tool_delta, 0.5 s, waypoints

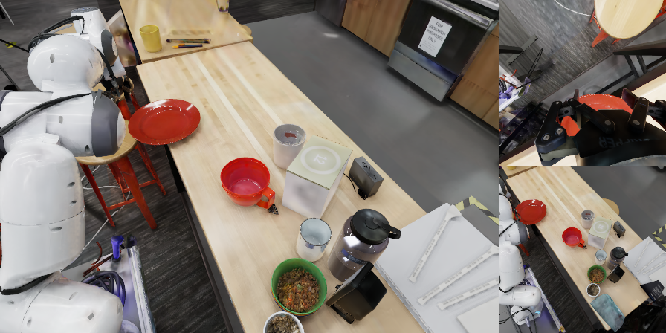R -454 645 848, -1 100 -1, 15 1 99, 88. Camera 697, 0 75 66, 100 0 0

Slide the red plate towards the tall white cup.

R485502545500500500499
